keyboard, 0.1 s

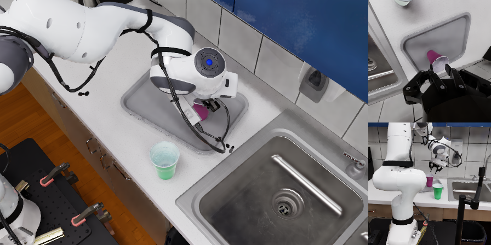R 56 886 725, -1 90 44, -60 -35 72, 44. Camera 1063, 0 81 58, 100 0 0

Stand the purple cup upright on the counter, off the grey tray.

> d4 f2 w1
